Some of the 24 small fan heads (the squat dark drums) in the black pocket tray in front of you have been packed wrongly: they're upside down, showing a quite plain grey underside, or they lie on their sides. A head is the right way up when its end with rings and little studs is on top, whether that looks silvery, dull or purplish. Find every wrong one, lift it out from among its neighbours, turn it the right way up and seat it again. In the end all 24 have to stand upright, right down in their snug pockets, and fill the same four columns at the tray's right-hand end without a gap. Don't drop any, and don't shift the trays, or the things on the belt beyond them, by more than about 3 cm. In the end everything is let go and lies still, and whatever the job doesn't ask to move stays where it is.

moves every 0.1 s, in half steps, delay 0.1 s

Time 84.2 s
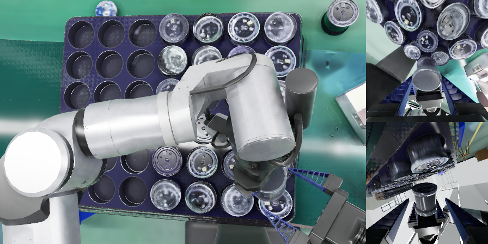C580 R518673228417533545446471421096e588639130 L515669232510593464561523576070e443601243

L517498483496498498490
L511498491
L510496494497498500490
L510496494
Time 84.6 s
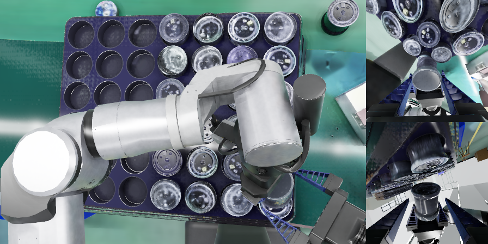C580 R518673228417533545446471421096e588639130 L517670229511592461560525576070e445602243

L510496494
L510496494499500498490
L512494493
L513494494499498498490
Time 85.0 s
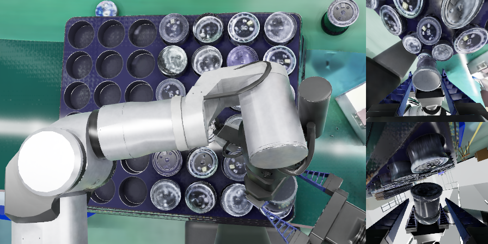C580 R518673228417533545446471421096e588639130 L519669227511591461560525576070e447602243

L509496498
L503496500
L503496500
L503496500
L503496500
L503496500
hold
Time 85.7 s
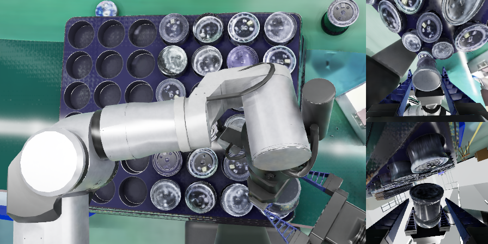C580 R518673228417533545446471421096e588639130 L520669227512591460559526576070e447602243

hold
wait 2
R500500500500500500460
R500500500500500500460
R500500500500500500468
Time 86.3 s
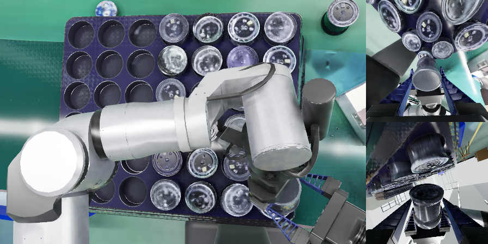C580 R518673228417533545446471421073e588639130 L520669227512591460559525576070e447602243

R500500500500500500487
R500500500500500500488
R500500500500500500488
R500500500500500500488
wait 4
L500500500500500500519
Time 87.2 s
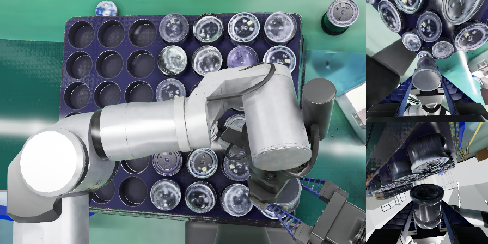C580 R518673228417533545446471421063e588639130 L520669227512591460559526576070e447602243

L500500500500500500519
L498500501500500500513
hold
hold
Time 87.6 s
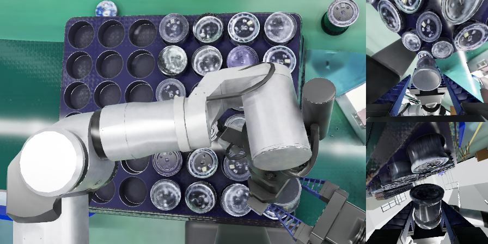C580 R518673228417533545446471421063e588639130 L521669227513591460559525577087e447602243

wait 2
L497470515
L496440532
L499456527
L499488508
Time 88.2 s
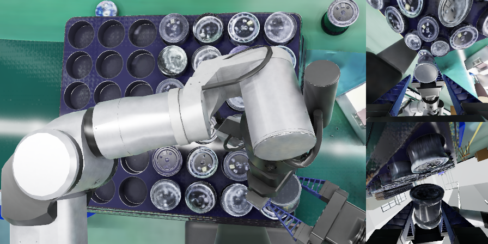C580 R518673228417533545446471421063e588639130 L520662231513591460559525577087e448599243

hold
hold
R500500500528490484490 L499500498497500500500
R500500500558478469490 L500500497496502501500
R501500502576472460490
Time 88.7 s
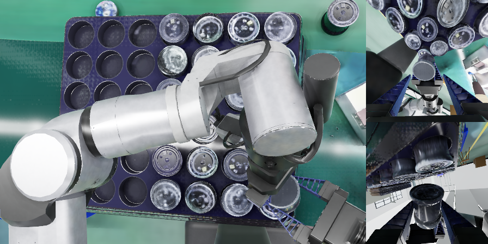C580 R517673227417533545449488415063e587640130 L520661231513591460559526576087e448598243

R503500503583468453490 L500500497496500501500
R501500502585468452490 L499500498494500502500
R500496503586466453490 L500502500494500502500
R500496503586466453490
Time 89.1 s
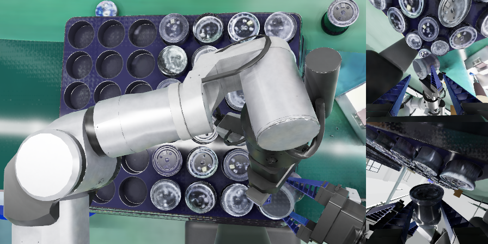C580 R517673226418534546479556420063e586643132 L520661231512590457559528576087e449599243

R500496503588466452490 L500500500494500502500e507490499
R498496501586466453490 L499500498494502502500e510488499
R498496501586466453490 L500500503496500501500
R498496501588468452490 L502498499493500501500
